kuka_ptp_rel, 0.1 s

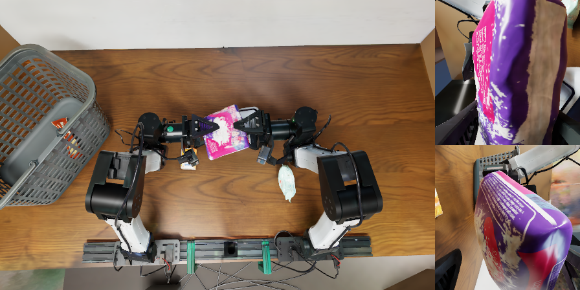R joints 8 108 43 68 -84 -85, 324 -30 199, -3 100 -1, 3 1 100, 97. L joints -8 111 43 72 81 86, 333 35 190, 2 -100 0, -2 0 -100, 58. Camera 39 30 944, 32 0 -95, -2 -100 0

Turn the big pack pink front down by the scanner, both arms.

R: PTP_REL {A1 0.02, A2 -0.02, A3 -0.11, A4 0.09, A5 0.04, A6 0.05}
L: GRIP(53.9)
